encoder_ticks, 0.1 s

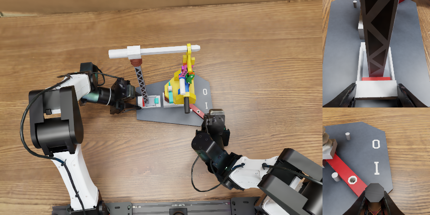R joints 47 92 15 34 41 31, 283 -106 38, 87 -1 -50, -2 -100 0, 15. L joints 4 128 74 -44 59 97, 362 131 24, -1 -86 -50, -100 0 2, 43. Camera 34 27 900, 33 2 -94, -4 -100 -4
2588,3098,2217,2437,2512,2398,15,2098,3500,2887,1545,2717,3151,43

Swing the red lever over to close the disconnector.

2596,3101,2214,2433,2531,2421,0,2098,3500,2887,1545,2717,3151,0
